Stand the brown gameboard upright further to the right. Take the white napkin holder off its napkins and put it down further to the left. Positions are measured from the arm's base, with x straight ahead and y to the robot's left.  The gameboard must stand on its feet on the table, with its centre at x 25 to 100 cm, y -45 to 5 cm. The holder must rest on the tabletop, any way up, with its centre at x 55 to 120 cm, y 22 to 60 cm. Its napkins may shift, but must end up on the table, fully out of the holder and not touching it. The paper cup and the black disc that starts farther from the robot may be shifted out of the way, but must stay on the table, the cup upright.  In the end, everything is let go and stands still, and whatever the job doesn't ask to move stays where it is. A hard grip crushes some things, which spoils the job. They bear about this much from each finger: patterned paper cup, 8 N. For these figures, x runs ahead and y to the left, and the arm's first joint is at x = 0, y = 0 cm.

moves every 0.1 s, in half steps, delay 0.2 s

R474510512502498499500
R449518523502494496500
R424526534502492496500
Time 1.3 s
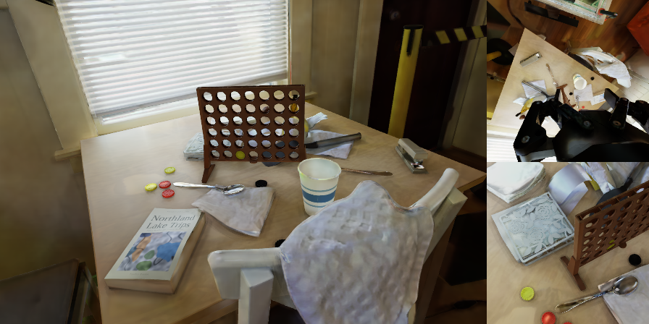C528 R591502392477597496451485414089e701451322

R429522531502492496500
R421524536502490493494
R415522539502488493494
R406522541503488495500
R424516534503490495500
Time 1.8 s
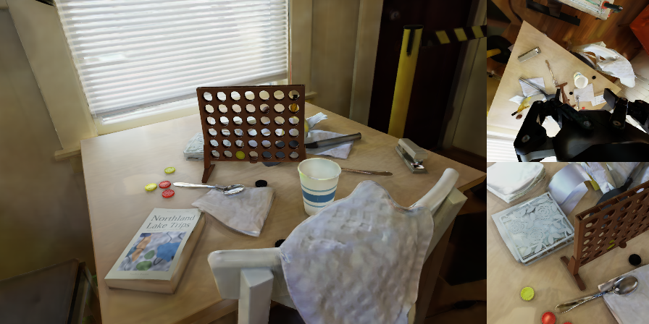C528 R582507396480598496453487413085e693445328

R421518536503490495500
R418518539503488495500
R410520545505488496500
R425516538505490496500
R423520539506490495494
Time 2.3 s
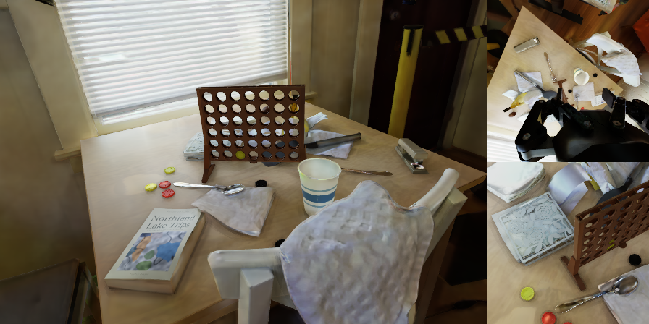C528 R568511401483598495457488411082e680438337

R419520543506488495494
R410522545506488495500
R425518538505490496500
R422520541505490493500
R419522543506488495500
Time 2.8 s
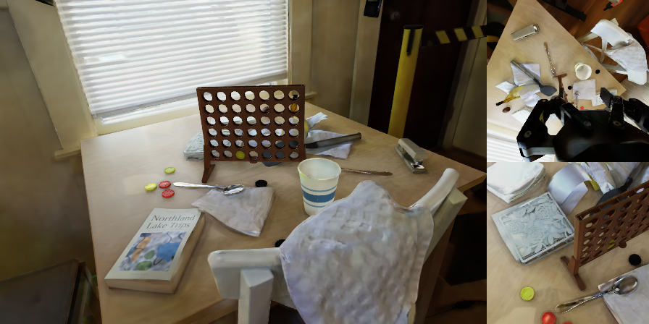C528 R556516407486599495461490409076e667435347

R408522547506488495500
R423518539505490496500
R420520539505490496495
R416522543506488495495
R408522547506486495500
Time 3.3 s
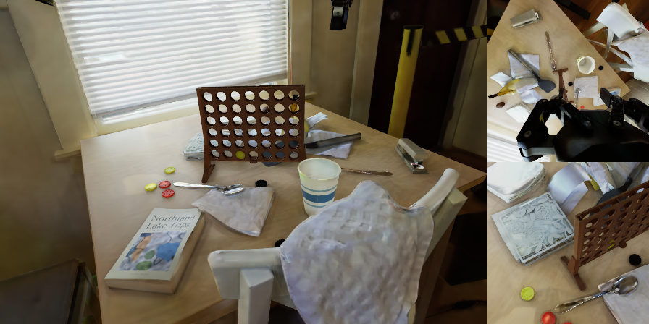C528 R543521412490599496465492407076e653435355

R425518538505488496500
R420520539505490496500
R419522540505490493500
R411522544505488493500
R428518535503490495500
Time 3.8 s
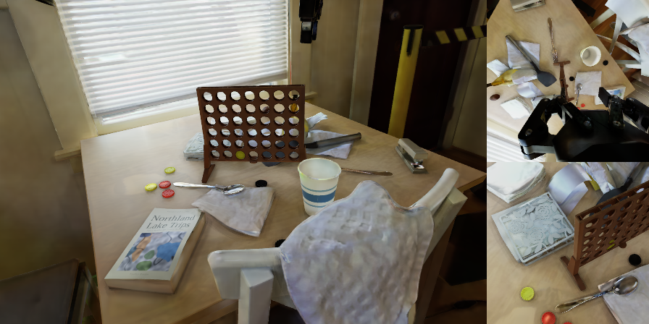C528 R530526418492600497469495405071e639438364

R428520535502490493494
R425520538502488490494
R420518539502488490495
R431516533503490492500
R437516530503490492500
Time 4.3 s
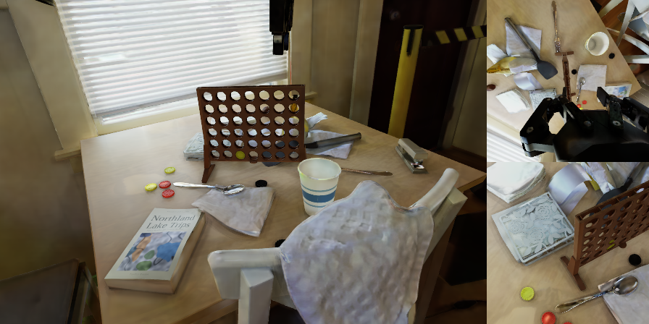C528 R517530424494600498474497404065e627444371

R445514528502490493500
R452508527502492493500
R458504525502492493500
R466502521503494495500
R470502518503494495500
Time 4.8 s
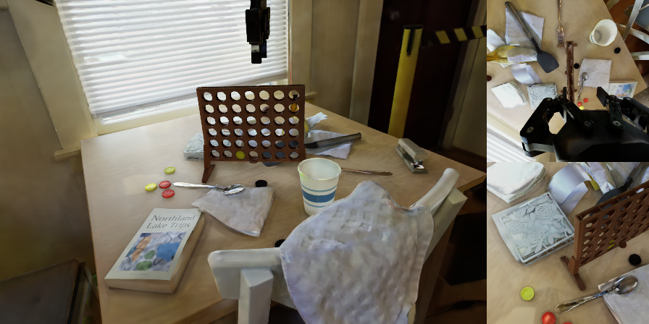C528 R506534429497600499478498403065e616452377

R476500515502494496500
R479500513502494496500
R482500513502494496500
R482500513503494495500
R488500510503494495500
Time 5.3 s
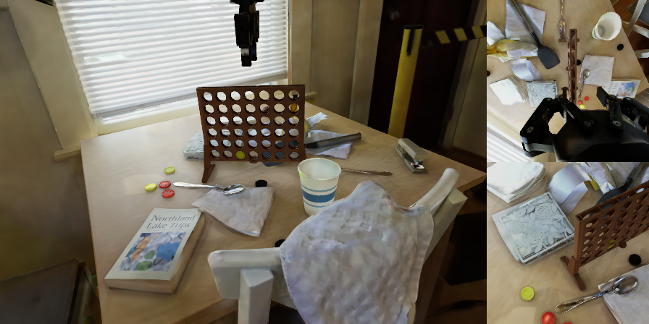C528 R501536431498600499479498402065e610457379

R492498506502496496500
R497496505
R501494504
R504492505
R504494505
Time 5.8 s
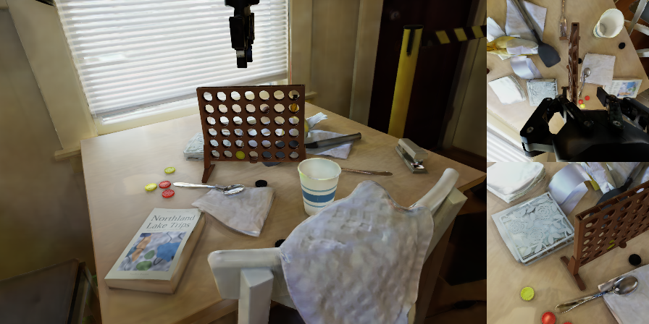C528 R499537432499600499480499402065e608460380

R503494503
hold
hold
hold
hold
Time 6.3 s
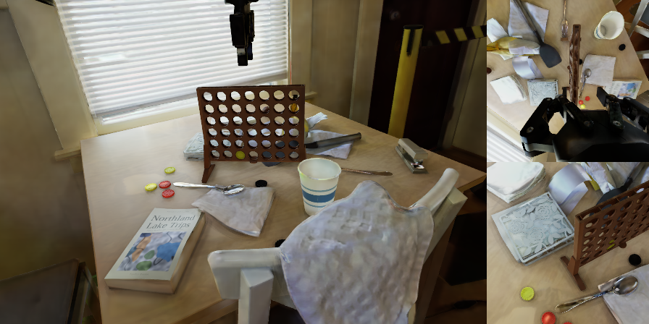C528 R499536432500600500481500402065e608461381

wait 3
R504526505500500500492
R508550509500500500492
R509574511500500500490
R509588513
R508584512503502503492
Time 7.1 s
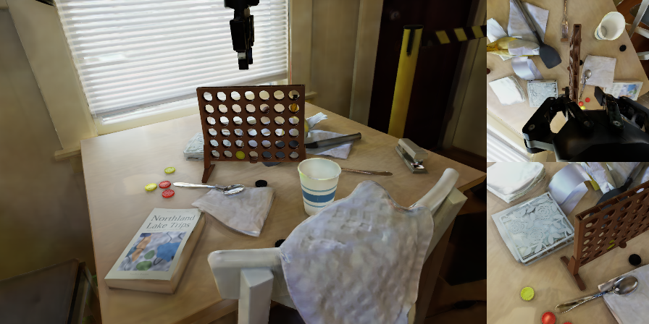C528 R500539432501600499482499402056e607461381

R505576509
R505558506
R505542506
R505524506502502506460
R505512506502502506460
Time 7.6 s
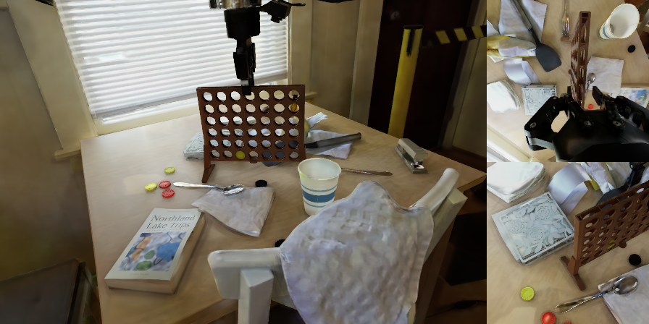C528 R500553433503600499482499402048e605464382

R505506506502502506460
R505504506502502506465
R507504505504502505474
R510502502503502503482
R510502499501502502485
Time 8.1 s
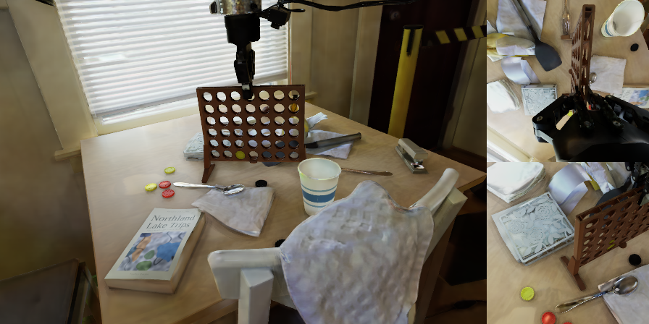C528 R499555434501600499482500402017e605464383

R510502497500502500485
R510502497499502498485
R509502498
R506502498
R503502497
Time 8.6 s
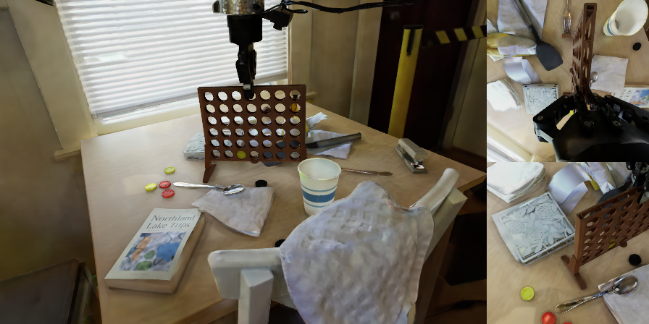C528 R500555434500600501482501402015e606463382

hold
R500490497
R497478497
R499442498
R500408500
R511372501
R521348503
